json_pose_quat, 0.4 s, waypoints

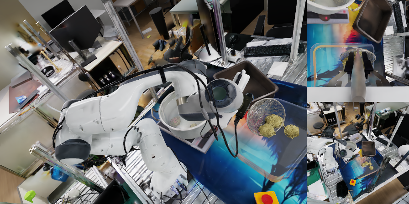R 316 -195 394, 52 29 -80, 84 -4 54, 12. Camera -93 -518 1006, 26 70 -66, 69 -62 -38
{"arm": {"position": [0.316, -0.195, 0.394], "rotation": [0.093, 0.655, 0.687, 0.302], "gripper": 0.012}}

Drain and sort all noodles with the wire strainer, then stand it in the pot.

{"arm": {"position": [0.286, -0.264, 0.382], "rotation": [0.051, 0.639, 0.639, 0.425], "gripper": 0.000}}
